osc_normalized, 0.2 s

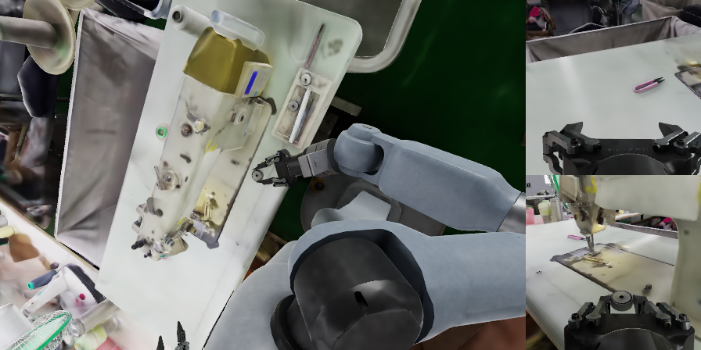R 254 -110 42, 68 64 -35, 68 -73 -2, 31. L 295 452 111, 75 -29 -60, -36 -93 0, 103. Camera 55 -367 743, 24 32 -91, -85 -39 -36

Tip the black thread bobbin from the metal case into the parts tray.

[0.004, -0.599, 0.059, -0.012, -0.007, -0.358, 0.62, 0.000, 0.000, 0.000, 0.000, 0.000, 0.000, -1.00]
